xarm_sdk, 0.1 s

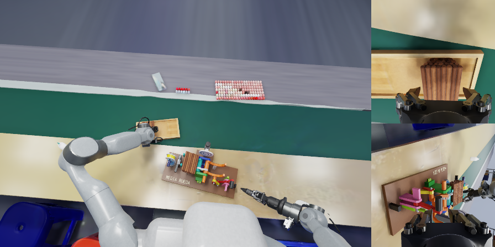R 253 -248 191, 40 78 -49, 8 50 86, 34. L 606 306 52, 48 12 -87, -21 98 2, 88. Camera 69 37 1256, 44 2 -90, 8 -100 1
right.set_servo_cartesian([253.2, -248.5, 190.6, 119.3, 7.6, 157.0])
right.set_gripper_position(322)
left.set_servo_cartesian([606.2, 305.7, 51.7, 179.0, 29.5, -168.4])
left.set_gripper_position(839)

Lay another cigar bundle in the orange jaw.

right.set_servo_cartesian([253.2, -248.4, 190.6, 119.4, 7.6, 157.0])
right.set_gripper_position(329)
left.set_servo_cartesian([609.0, 306.1, 47.5, 179.2, 29.6, -168.2])
left.set_gripper_position(850)
